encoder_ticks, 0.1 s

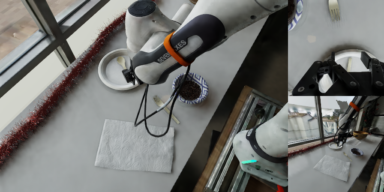R joints 4 8 -2 -140 1 151 29, 496 14 70, 3 0 -100, 46 89 1, 63. Camera 260 346 735, 25 -37 -90, -84 -55 0
2093,2142,2020,457,2054,3766,2380,63

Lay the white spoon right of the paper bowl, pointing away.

2082,2220,2009,578,2056,3701,2385,62
